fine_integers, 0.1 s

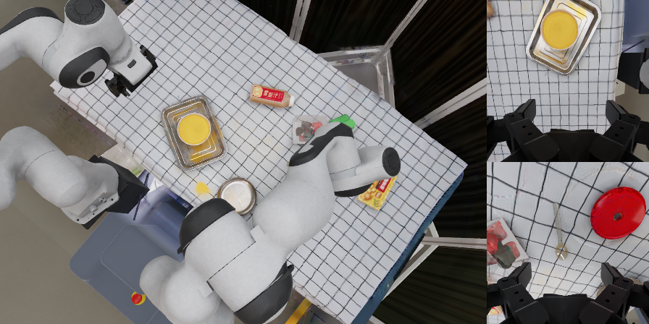R 511 -293 118, -15 34 -93, -92 -39 1, 85. L 329 244 314, 0 2 -100, -100 2 0, 85. Camera 222 -240 1202, 14 12 -98, 65 -76 0
51108,-29266,11770,-24179,16052,4656,8488,32913,24383,31399,-21937,22280,126,8494

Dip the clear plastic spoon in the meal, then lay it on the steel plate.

52518,-29394,8565,-24230,15345,5401,8488,32912,24384,31398,-21937,22280,126,8493
